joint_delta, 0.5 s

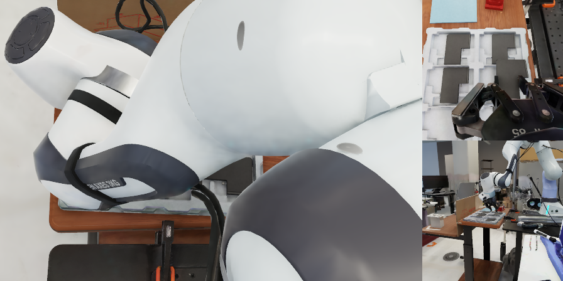R joints 8 24 16 -128 -42 126 -28, 453 105 67, -6 -51 -86, -100 9 2, 43. Camera 148 200 851, 38 -19 -91, -9 -98 16

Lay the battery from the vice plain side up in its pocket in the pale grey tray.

R581608478608458371565460
